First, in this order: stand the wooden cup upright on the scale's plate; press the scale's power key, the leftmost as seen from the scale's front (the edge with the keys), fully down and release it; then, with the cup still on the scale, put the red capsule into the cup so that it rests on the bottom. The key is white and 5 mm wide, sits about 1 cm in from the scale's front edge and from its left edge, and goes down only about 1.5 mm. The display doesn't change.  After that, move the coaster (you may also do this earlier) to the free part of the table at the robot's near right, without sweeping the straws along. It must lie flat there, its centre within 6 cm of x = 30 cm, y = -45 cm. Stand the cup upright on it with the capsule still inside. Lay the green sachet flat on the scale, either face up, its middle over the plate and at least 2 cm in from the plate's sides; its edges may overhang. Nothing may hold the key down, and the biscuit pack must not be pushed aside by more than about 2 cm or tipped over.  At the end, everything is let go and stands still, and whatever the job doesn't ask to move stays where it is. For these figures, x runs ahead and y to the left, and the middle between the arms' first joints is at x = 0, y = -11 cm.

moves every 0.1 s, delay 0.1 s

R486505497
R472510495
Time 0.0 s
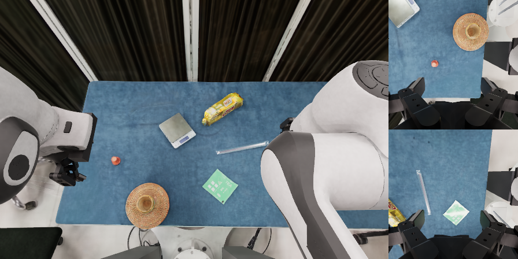C567 R554640291500600499500499400085e555554173 L432639291502600499499499400085e430554173

R459515492
R464515492
R463518491
R462519491
R457521490
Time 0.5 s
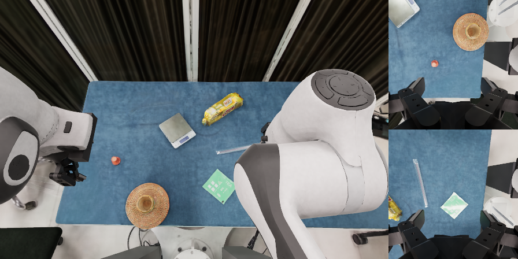C567 R542644289500600499501499400085e556554173 L432639291502600499499499400085e430554173

R466518491
R464518491
R463519492
R457521491
R465519493
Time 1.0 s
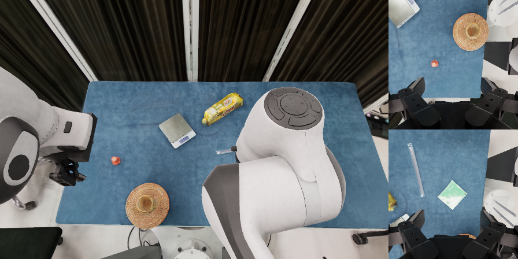C567 R528649286500600500501500400085e556554173 L432639291502600499499499400085e430554173

R464520492
R462520492
R457522492
R466519493
R464520492
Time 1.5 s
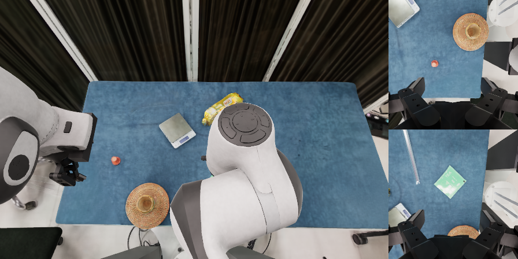C567 R513654283501600500502500400085e555552178 L432639291502600499499499400085e430554173

R462519493
R456520492
R464517494
R461517494
R459517494
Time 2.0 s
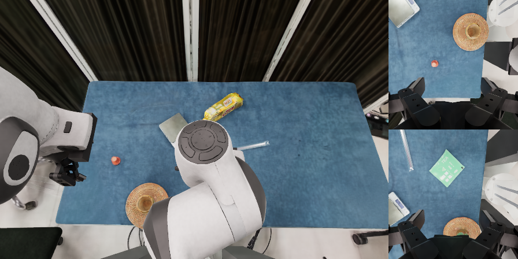C567 R501660280501600501501501400085e553550183 L432639291502600499499499400085e430554173

R453519493
R461516494
R459517494
R457518494
R452519493
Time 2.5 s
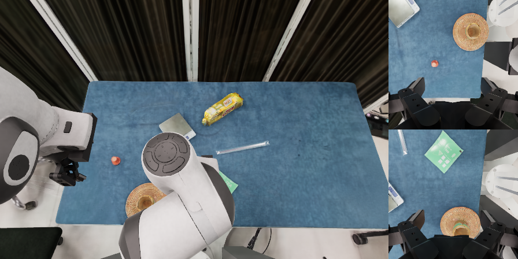C567 R489664278501600501501501400085e550549190 L432639291502600499499499400085e430554173

R460517494
R459518493
R458519494
R454520494
R463518496
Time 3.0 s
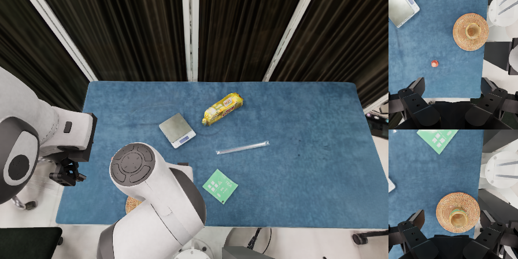C567 R472670274500600501501501400085e545547201 L432639291502600499499499400085e430554173

R464523496
R465528498
R464532497
R469529498
R476530499
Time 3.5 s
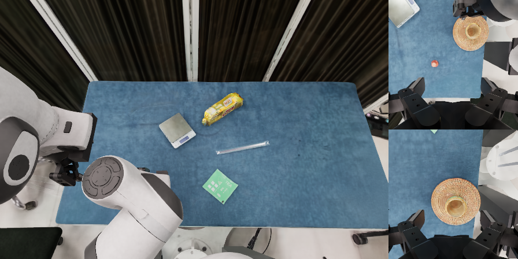C567 R462678271501600501501501400085e540548213 L432639291502600499499499400085e430554173

R484529502
R489528503
R491526502
R492522501
R493518501
